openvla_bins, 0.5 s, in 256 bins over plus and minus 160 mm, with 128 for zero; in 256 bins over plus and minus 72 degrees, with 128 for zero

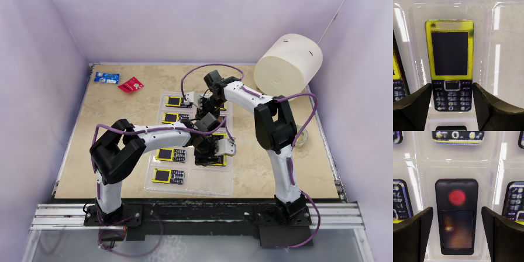R 46 -54 979, -47 41 78, 5 -87 49, 66. L 43 109 893, 45 47 76, -8 87 -49, 55. Camera 859, 1 -48 -88

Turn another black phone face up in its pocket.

128 129 128 127 128 128 122 129 126 124 127 128 128 206
